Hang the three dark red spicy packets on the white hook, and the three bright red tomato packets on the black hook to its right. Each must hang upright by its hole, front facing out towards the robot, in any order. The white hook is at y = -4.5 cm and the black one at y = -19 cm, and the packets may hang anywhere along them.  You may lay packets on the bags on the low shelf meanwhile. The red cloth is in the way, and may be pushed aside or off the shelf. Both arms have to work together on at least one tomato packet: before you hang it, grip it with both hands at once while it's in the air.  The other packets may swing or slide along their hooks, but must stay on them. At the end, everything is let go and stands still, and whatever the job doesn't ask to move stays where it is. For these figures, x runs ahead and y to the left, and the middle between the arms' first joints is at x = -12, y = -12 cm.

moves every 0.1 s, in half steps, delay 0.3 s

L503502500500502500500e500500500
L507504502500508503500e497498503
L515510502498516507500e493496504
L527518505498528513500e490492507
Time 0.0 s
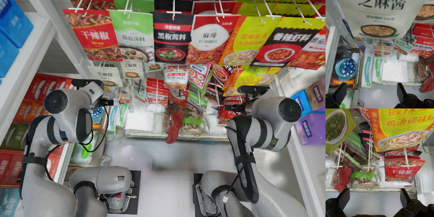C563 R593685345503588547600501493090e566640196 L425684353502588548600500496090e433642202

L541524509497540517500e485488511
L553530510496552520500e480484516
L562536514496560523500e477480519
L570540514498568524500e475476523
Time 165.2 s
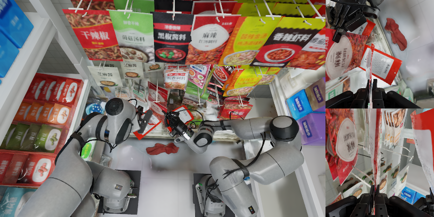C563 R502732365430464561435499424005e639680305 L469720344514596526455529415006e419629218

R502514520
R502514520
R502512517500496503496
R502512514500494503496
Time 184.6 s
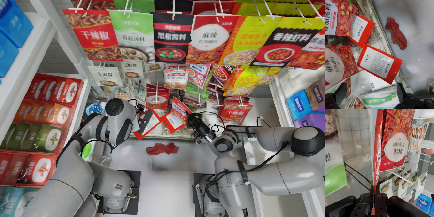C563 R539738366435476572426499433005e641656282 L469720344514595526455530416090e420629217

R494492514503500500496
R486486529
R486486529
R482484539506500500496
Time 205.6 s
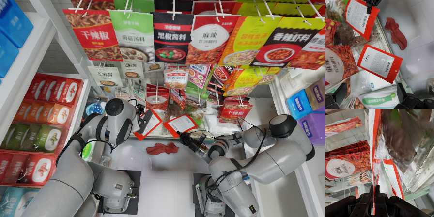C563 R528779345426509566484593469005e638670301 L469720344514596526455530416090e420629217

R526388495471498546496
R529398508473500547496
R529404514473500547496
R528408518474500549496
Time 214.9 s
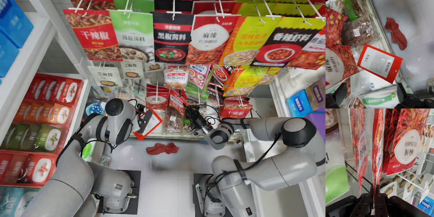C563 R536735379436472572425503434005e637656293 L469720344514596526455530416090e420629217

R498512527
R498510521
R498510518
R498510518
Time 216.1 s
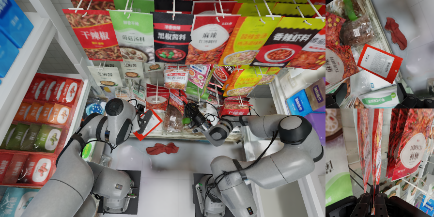C563 R536737385436472572425503434005e636658296 L469720344514596526455530416090e420629217

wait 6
R498498513500504500496
R497496530500508500496
R497498547500516500496
R495498559501520499496
R495498551504516499496
R497498538506510497496
R501498524506506497496
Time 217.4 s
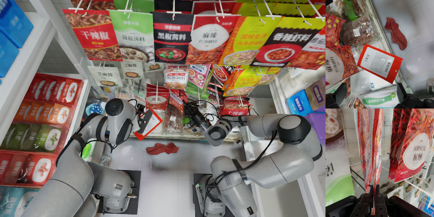C563 R536737387439474575422500437005e636659297 L469720344514596526455530416090e420629217

R504498519506504497496
R504498516503504497524
R504498516503504497524
R502500514503504497524
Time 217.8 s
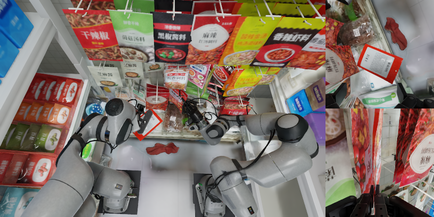C563 R535738391442473577420500440005e635661299 L469720344514596526455530416090e420629217

R500500508503502497509
R516502479
R533502453
R548500425
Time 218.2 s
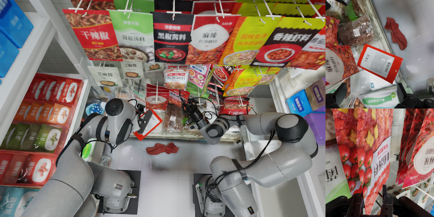C563 R536737393443473578419502442029e636661299 L469720344514596526455530416090e420629217

R557498400
R555494400
R519498403503496492500
R479506407508490482500
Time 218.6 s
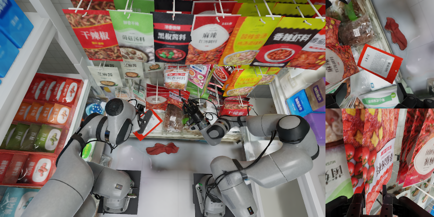C563 R538738390444473578418502442029e637662297 L469720344514596526455530416090e420629217

R452510413509486478500
R431518425511484474500
R420526435512482469500
R410534441513482467500
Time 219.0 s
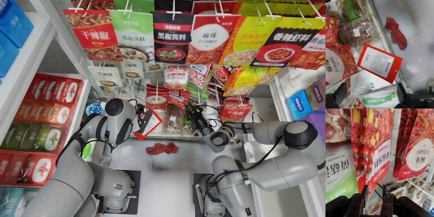C563 R541740380444474579418505443029e641661291 L469720344514596526455530416090e420629217

R430528454509484475500
R432534459511488474500
R435542465512490472500
R436546469514492471500
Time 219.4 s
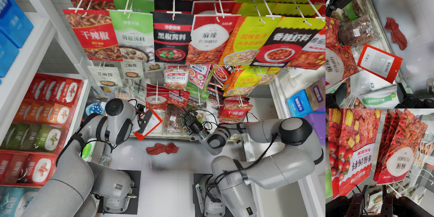C563 R530744373436478574423520439029e638662296 L469720344514596526455530416090e420629217

R430554472518494470500
R427560475521496467500
R438556481518496472500
R438560484521498470500
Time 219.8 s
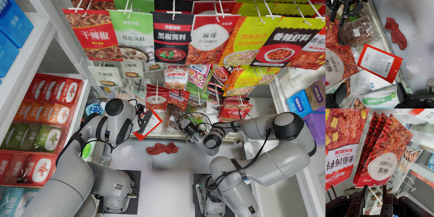C563 R519748368429483569431536437029e634663302 L469720344514596526455530416090e420629217

R440564485525498468500
R455554487521500475500
R452558487522498474500
R447562487527500470500
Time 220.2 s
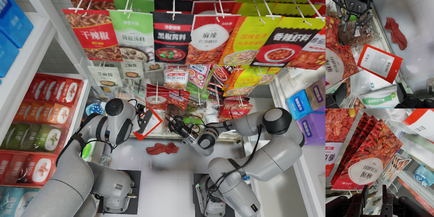C563 R509755365426487566439553441029e630669311 L469720344514596526455530416090e420629217

R461550490521500475500
R452554487524498473500
R447560487525498468500
R462550489521500475500
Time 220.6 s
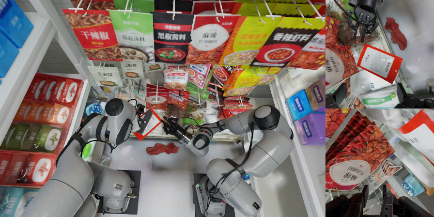C563 R500763364424489564448568449029e625676318 L469720344514596526455530416090e420629217

R457554483524498473500
R453558478528500468500
R450564464531500463518
R445566453534502460518
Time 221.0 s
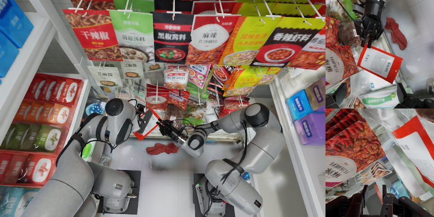C563 R492770363422492563458581458029e619682324 L469720344514596526455530416090e420629217

R451562439534502460516
R459556432534504463500
R477540445526504473500
R485536446524504475500
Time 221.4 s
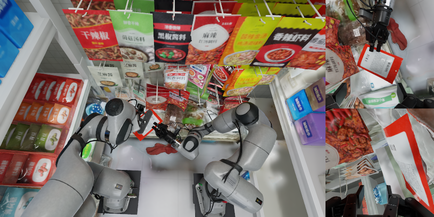C563 R484779358421498562475593472046e612688329 L469720344514596526455530416090e420629217

R491532449524504475500
R492530450524506475500
R497520462518504484500
R502522473512504489500
